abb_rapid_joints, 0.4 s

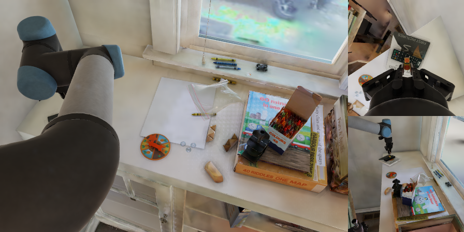R joints -150 -52 76 -113 -90 240, 558 475 104, 0 0 -100, 51 86 0, 18. Camera 157 3 770, 56 20 -80, 32 -95 0
MoveAbsJ [-150.1,-52.4,75.6,-113.2,-89.9,240.5], vmax, fine, tool0;
g_MoveTo 17.7;

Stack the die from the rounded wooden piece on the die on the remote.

MoveAbsJ [-149.7,-52.4,76.4,-114.0,-89.9,240.9], vmax, fine, tool0;
g_MoveTo 0.0;
